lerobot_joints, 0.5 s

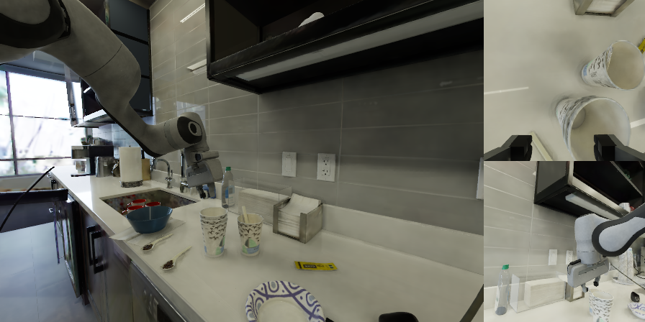R joints 20 14 -3 -110 -18 120 79, 586 130 181, 4 -28 -96, -14 -95 27, 48. Camera 170 -403 360, 74 66 -9, 67 -75 0
{"j1.pos": 19.8, "j2.pos": 13.6, "j3.pos": -3.3, "j4.pos": -110.1, "j5.pos": -17.5, "j6.pos": 120.1, "j7.pos": 78.8, "grip.pos": 62}

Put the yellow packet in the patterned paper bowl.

{"j1.pos": 8.1, "j2.pos": 19.6, "j3.pos": -8.8, "j4.pos": -101.1, "j5.pos": -7.3, "j6.pos": 120.7, "j7.pos": 70.8, "grip.pos": 65}
